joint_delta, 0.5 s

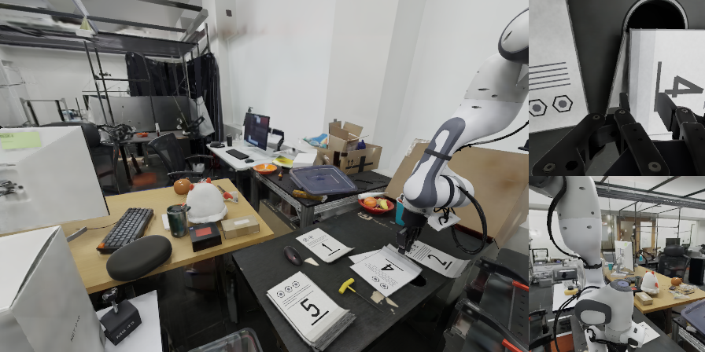R joints -38 48 5 -129 0 174 -25, 400 -234 67, 0 10 -100, 20 98 9, 35. Camera 241 588 615, 72 -60 -36, -64 -77 0

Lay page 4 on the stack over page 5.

R499560501537498538496499
